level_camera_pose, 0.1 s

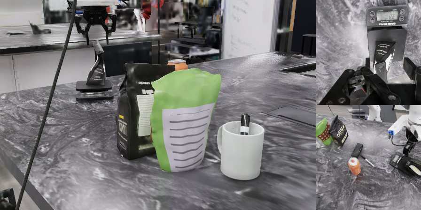R -208 163 1238, 0 98 19, -99 2 -15, 62. Camera 354, 0 30 95, 100 0 0
R448541559500598519401502485062

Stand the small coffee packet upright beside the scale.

R448536570496598517403500474062
